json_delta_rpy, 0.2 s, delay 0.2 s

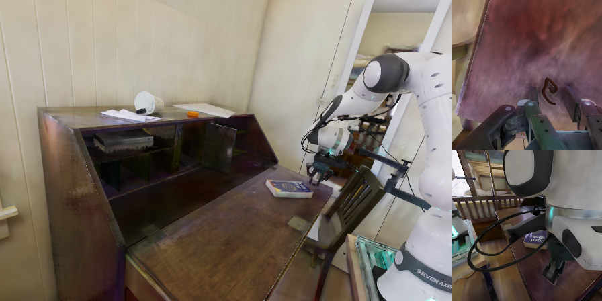R 252 -563 -8, 5 -2 -100, 99 14 5, 35. Camera 349 594 448, 32 -89 -33, -91 -39 16

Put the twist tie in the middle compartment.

{"arm": {"position": {"x": -0.9, "y": 0.5, "z": 2.2}, "rotation": {"roll": 0.1, "pitch": -0.2, "yaw": 0.0}, "grip": 0.00}}
